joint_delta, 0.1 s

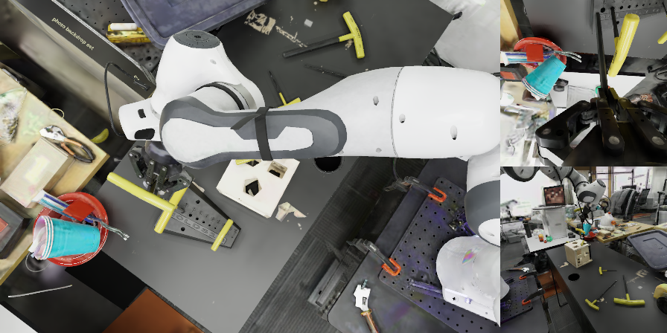R joints -18 38 35 -91 27 124 -102, 670 262 259, -7 68 -73, -100 -10 0, 11. Camera 476 209 1111, 8 -11 -99, -83 -56 0

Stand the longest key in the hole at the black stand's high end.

R497490501472505516493489
